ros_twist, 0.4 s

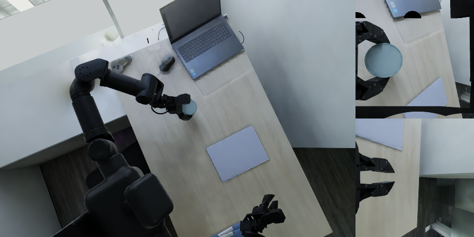R 498 -409 142, 70 -9 -71, -12 -99 0, 26. L 422 216 84, 49 -29 -82, -51 -86 0, 82. Camera 254 87 1375, 6 9 -99, 83 -56 0

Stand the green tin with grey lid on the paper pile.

right_twist: {linear: {x: 0.000, y: 0.000, z: 0.000}, angular: {x: 0.00, y: 0.00, z: 0.00}}
right_gripper: {position: 0.027}
left_twist: {linear: {x: 0.030, y: -0.116, z: 0.000}, angular: {x: -0.02, y: 0.01, z: -0.08}}
left_gripper: {position: 0.041}
